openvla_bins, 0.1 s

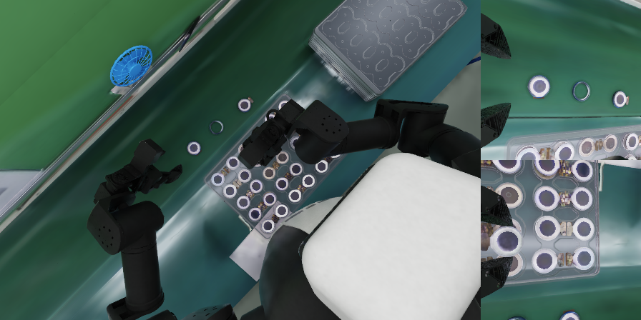R 41 -12 841, -26 33 91, -72 -69 4, 41. L -214 -2 815, 30 -31 90, 77 64 -4, 59. Camera 877, 0 -6 -100

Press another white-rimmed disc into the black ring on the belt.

116 115 131 129 129 132 97 128 128 128 128 128 128 163
